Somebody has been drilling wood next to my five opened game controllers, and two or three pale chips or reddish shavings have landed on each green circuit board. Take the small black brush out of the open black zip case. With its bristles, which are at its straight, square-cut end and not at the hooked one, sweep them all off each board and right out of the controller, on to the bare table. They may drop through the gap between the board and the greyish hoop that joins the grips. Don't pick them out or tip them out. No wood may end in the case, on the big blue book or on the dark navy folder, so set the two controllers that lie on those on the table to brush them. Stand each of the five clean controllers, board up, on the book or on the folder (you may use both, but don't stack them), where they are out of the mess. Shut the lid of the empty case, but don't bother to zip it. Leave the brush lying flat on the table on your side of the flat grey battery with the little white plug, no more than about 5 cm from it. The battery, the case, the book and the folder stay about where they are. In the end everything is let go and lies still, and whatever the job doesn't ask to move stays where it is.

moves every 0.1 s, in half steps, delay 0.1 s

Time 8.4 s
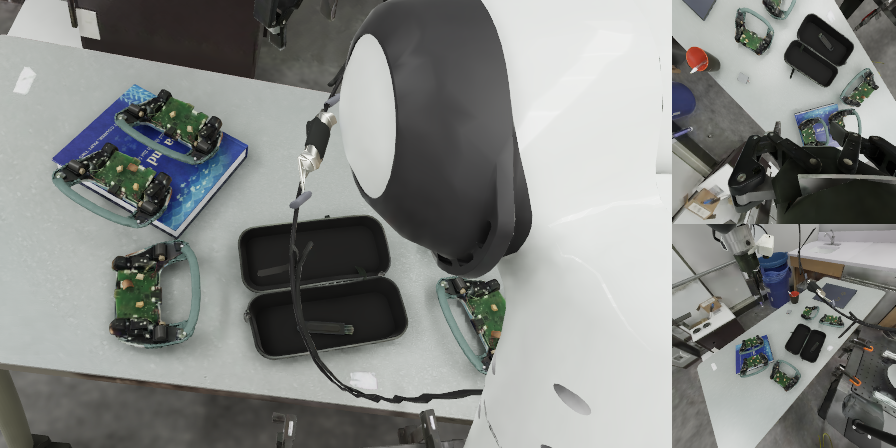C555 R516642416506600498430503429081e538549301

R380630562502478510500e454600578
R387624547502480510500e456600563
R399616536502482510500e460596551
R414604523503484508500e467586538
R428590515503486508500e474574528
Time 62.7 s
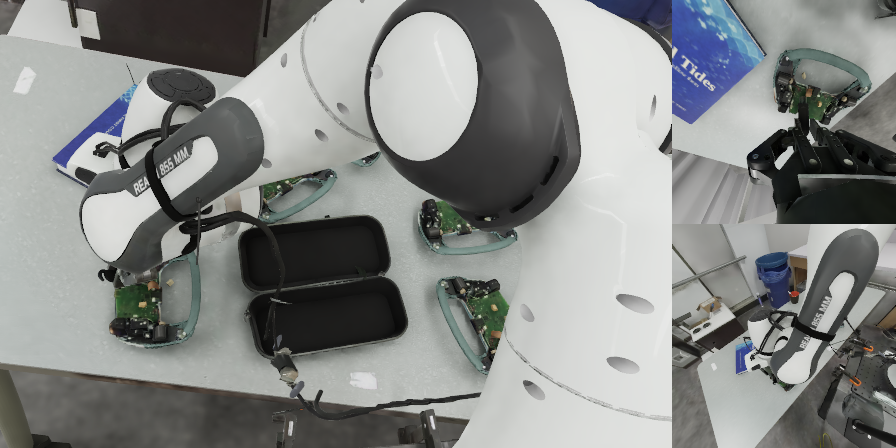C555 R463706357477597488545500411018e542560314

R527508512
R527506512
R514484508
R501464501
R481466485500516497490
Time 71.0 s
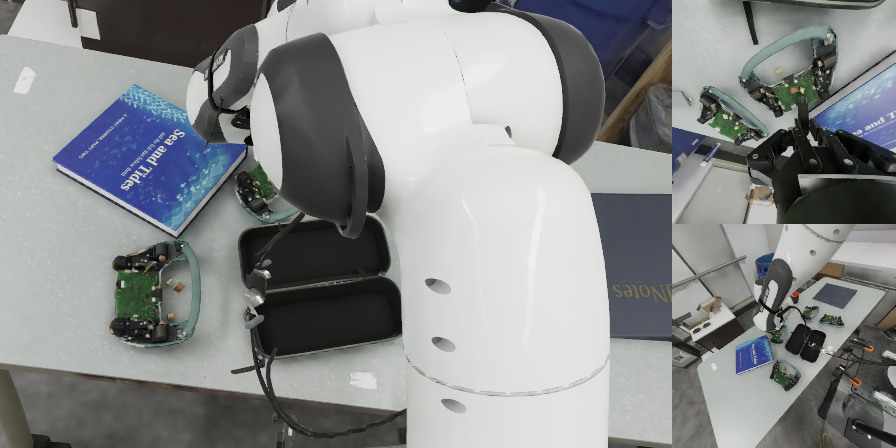C555 R509705423492597524405501468018e528570319

R508504480
R506504473
R509504467
R511506469
R511508469
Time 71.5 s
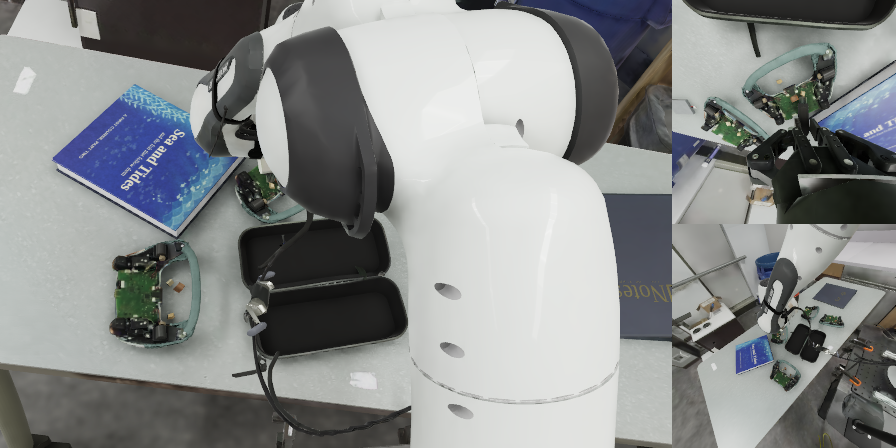C555 R511706418493597524405501469018e529568318

R509506470
R512504473
R515500476
R510480487
R500460497
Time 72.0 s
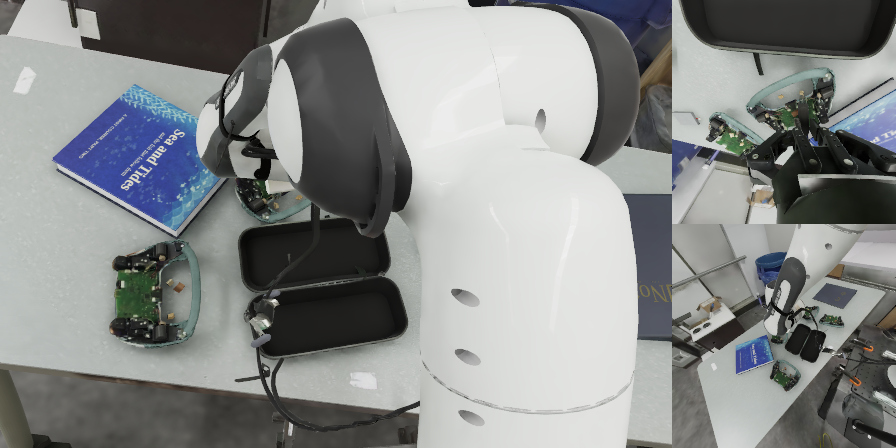C555 R514707412493597524405501469018e530566316

R502464530500514503490
R514484555499530501490
R519502573500534497490
R512500572500532497490
R509506539500532500490
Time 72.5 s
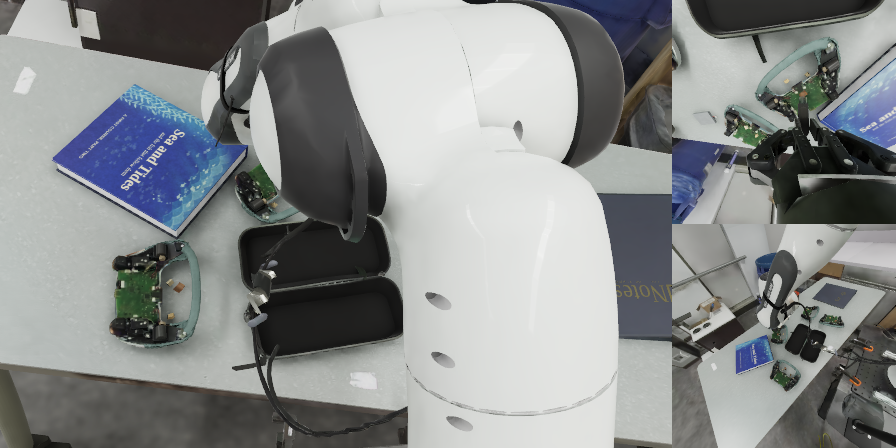C555 R516702423497597526401500488018e527567316

R516518512500534500490
R508524497501520499490
R497514500
R499502499
R503500494
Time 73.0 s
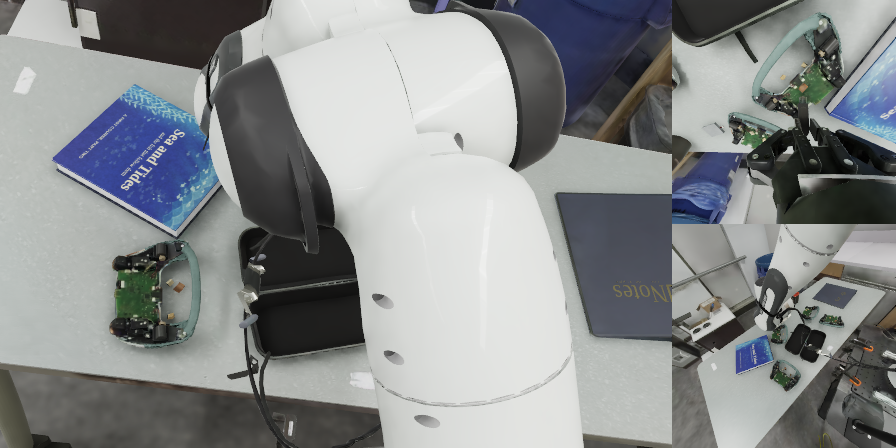C555 R518705426502597526400500506018e522572318

R491500483
R488500478
R488500475
R491500478
R495500476
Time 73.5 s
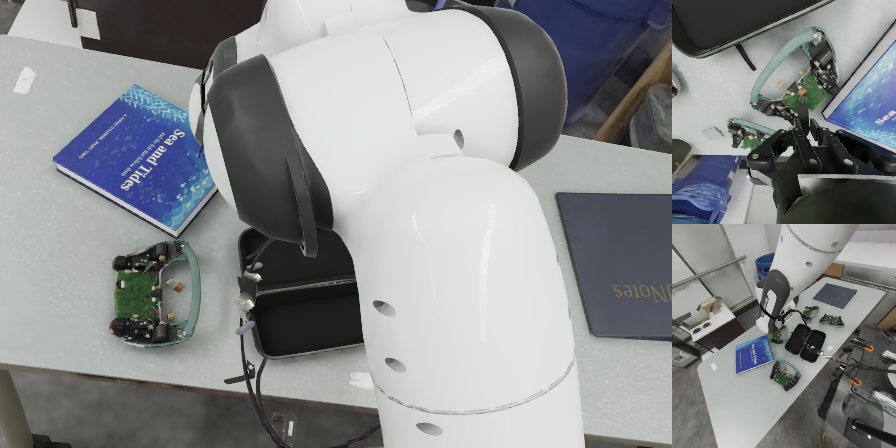C555 R516705422502597526400500506018e521571316

R496502472
R501504473
R504504473
R507502479
R506502476
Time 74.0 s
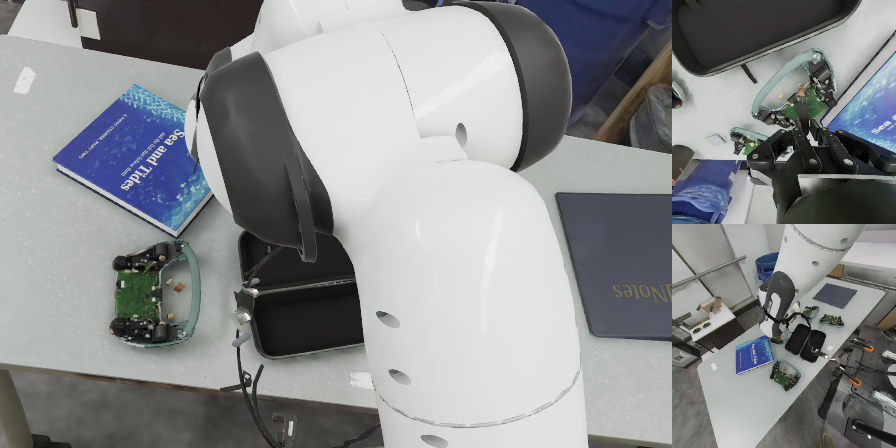C555 R516707416502597526400500506018e521568315

R507500479
R508498480
R505480491
R500462500
R492450517
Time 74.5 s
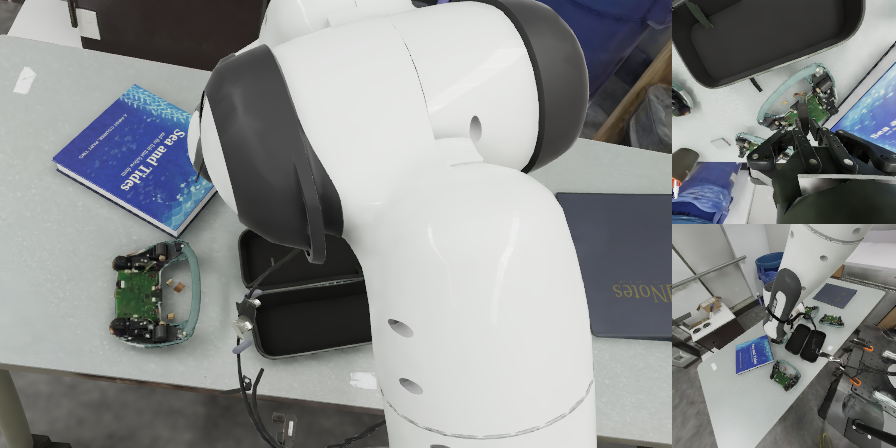C555 R517705412502597526400500506018e521566313

R486452526
R479444546
R473430557
R482452536
R496486507
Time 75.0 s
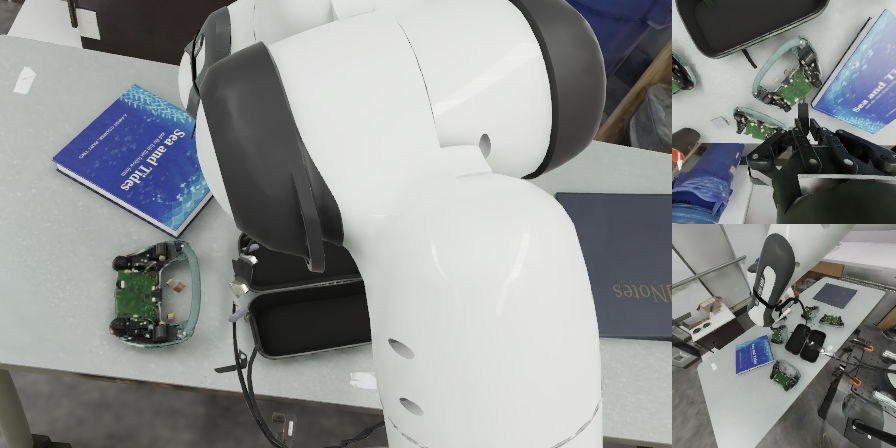C555 R512690422501597526400500506018e521563310

R507512493
R503504500
R499494501
R500496500
hold
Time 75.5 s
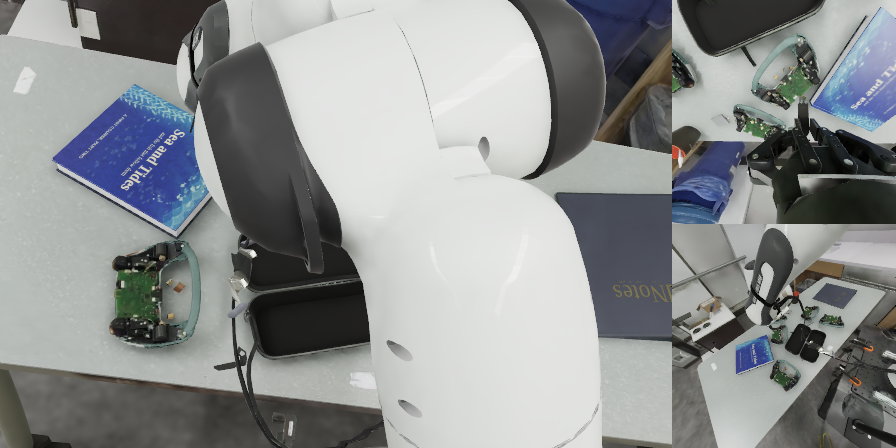C555 R512690423502597526400500506018e521563310

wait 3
R503502508e503504506
R513504527499506501490e509514517
R527506553499514501490e519530535
R544510575497520500490e531546549
R559512586497526500490e542556557
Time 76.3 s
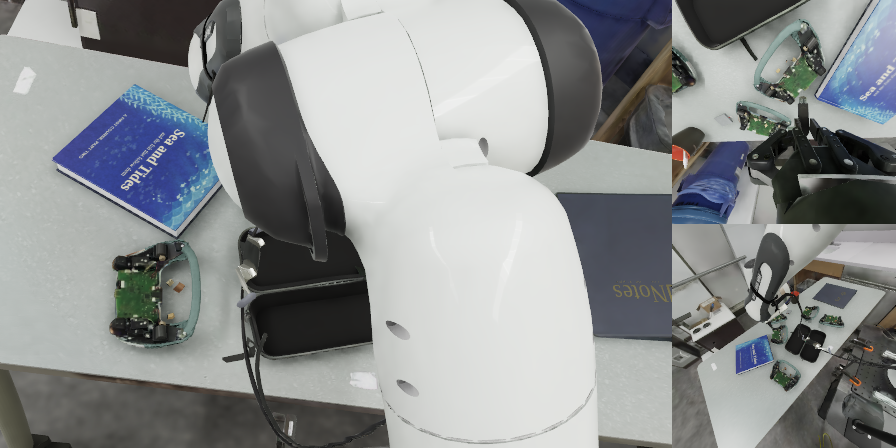C555 R517690429503597525401500513018e524567314

R576512589497530500490e551562560
R590510588497532500490e558566555
R600510581500532500490e563568549
R601508568500532500490e562564539
R595504551500530500490e557554530
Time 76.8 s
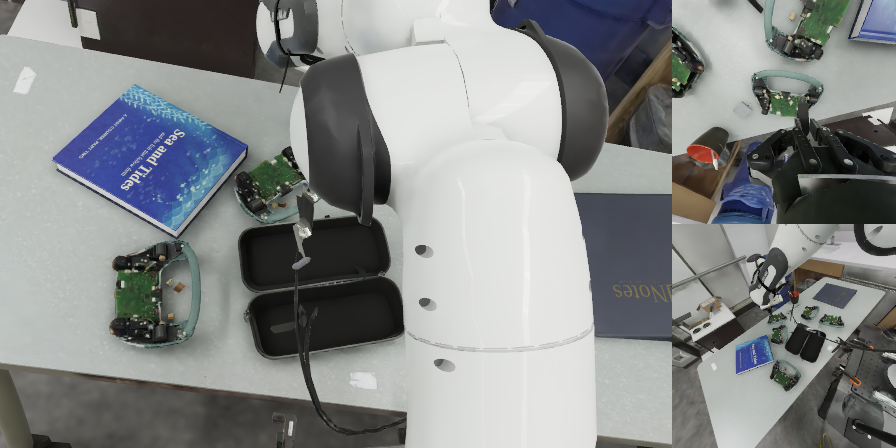C555 R537693449510597523408500538018e535581326

R575498538500522500490e544542520
R543498522501514499490e526524511
R513500507e509510503
hold
hold
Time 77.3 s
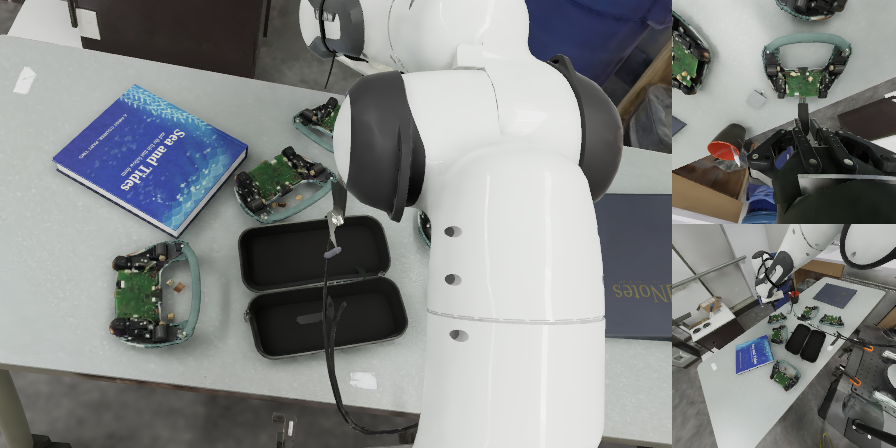C555 R554694457515597522416501554018e545590331

hold
hold
hold
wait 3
R494516497500514503490
R490530493500528503490
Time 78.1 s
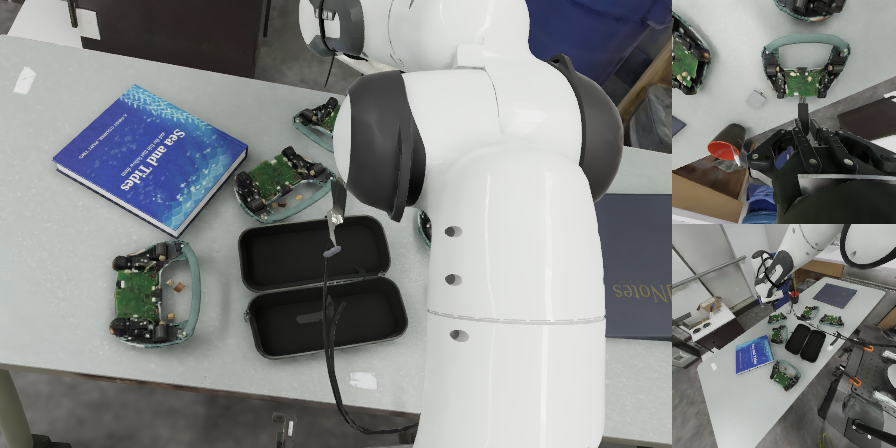C555 R554694457514597521416501554018e545589331

R486540495500532500490
R484538496500534497490
R496528496500534497490
R507524496501532499490
R507518498500518500490
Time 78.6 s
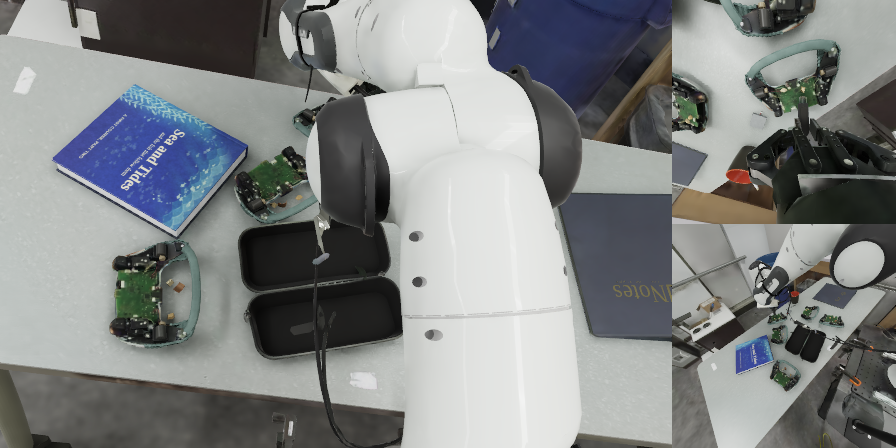C555 R551703454520597516438500578018e540596332

R501514501
R494506500
R493504496
R483504489
R477506484
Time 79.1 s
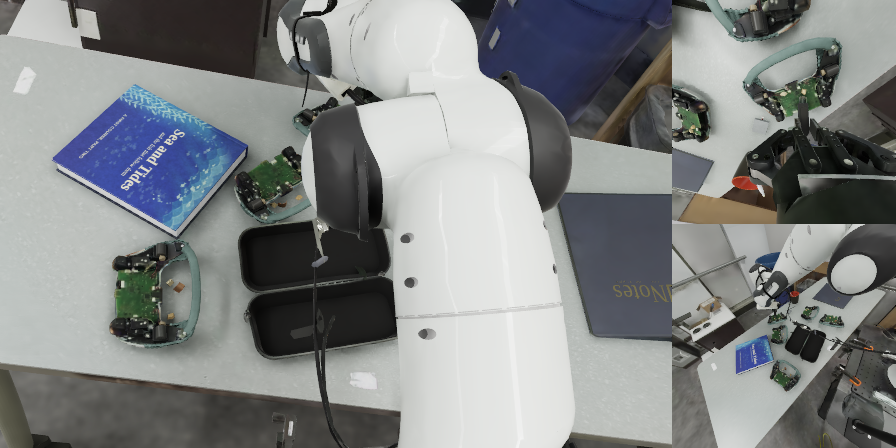C555 R551705453520597514441500581018e539599333

R474508481
R477508481
R478504482
R477502481
R490482490
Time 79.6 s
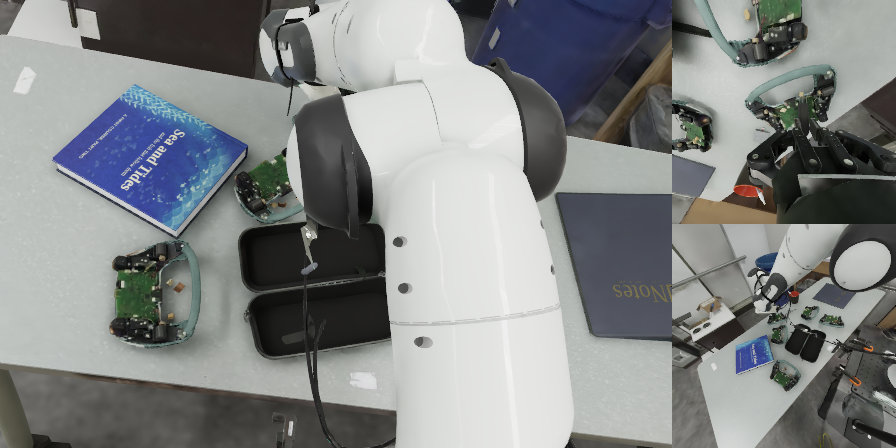C555 R544707449520597514441500581018e536594331

R503464500
R521470507501484499490
R531492505500468500490
R537510505501462501490
R537504505501462501490
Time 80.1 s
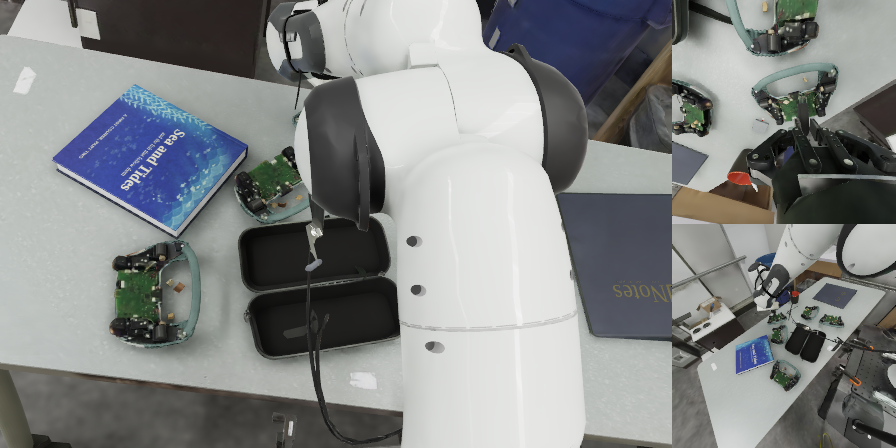C555 R546702449519597517432501574018e537589330

R528494505501462501490
R527496504500462500490
R514512505500462500490
R496526504501464501490
R487524505501480501490
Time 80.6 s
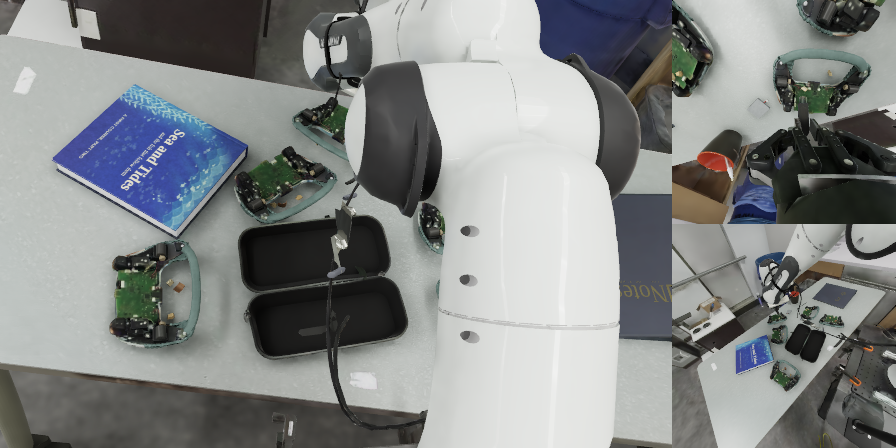C555 R554703451511597523409501541018e547587330

R496516502
R500504497
R498502493
R492506482
R491506475
